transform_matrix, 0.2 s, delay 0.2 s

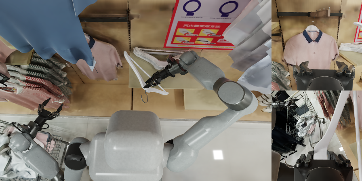R 405 -88 266, -23 72 -65, 85 -18 -50, 43. L 296 450 255, 89 -36 -28, -37 -93 1, 89. Camera -9 -47 1312, 34 2 -94, 2 -100 -1
right matrix: 0.479 0.847 -0.230 0.405 0.666 -0.180 0.724 -0.088 0.572 -0.500 -0.650 0.266; gripper: 0.043
left matrix: 0.264 -0.372 0.890 0.296 -0.091 -0.928 -0.361 0.450 0.960 0.015 -0.279 0.255; gripper: 0.089

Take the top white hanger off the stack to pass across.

right matrix: 0.479 0.840 -0.255 0.381 0.522 -0.039 0.852 -0.044 0.706 -0.542 -0.457 0.249; gripper: 0.000
